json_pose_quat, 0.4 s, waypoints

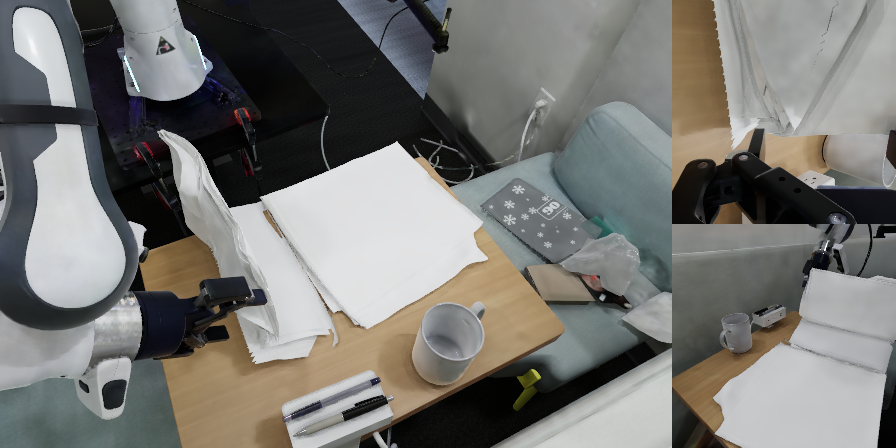R 582 -89 159, -3 74 -67, 15 67 73, 88. Camera 882 -125 717, -52 32 -79, 52 85 0
{"arm": {"position": [0.582, -0.089, 0.159], "rotation": [0.045, -0.060, -0.913, -0.402], "gripper": 0.088}}

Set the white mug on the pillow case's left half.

{"arm": {"position": [0.649, -0.073, 0.204], "rotation": [0.020, -0.059, -0.968, -0.245], "gripper": 0.080}}
